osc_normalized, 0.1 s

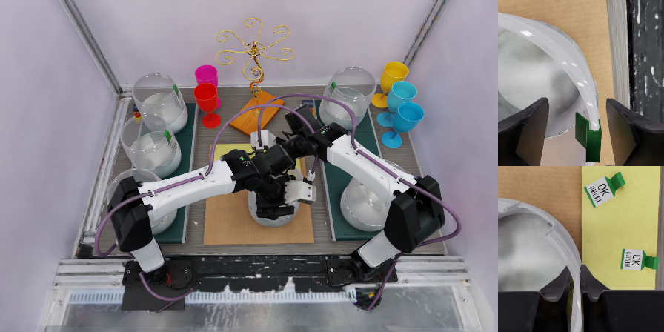R 278 -41 168, 9 70 -71, 99 0 14, 7. L 148 -50 153, -9 -51 -86, -99 13 2, 54. Camera -169 8 955, 49 2 -87, -1 -100 -2

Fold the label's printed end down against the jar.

[0.006, 0.003, 0.004, 0.008, -0.008, 0.001, 1.00, 0.001, 0.005, 0.110, -0.053, -0.027, -0.001, -0.21]
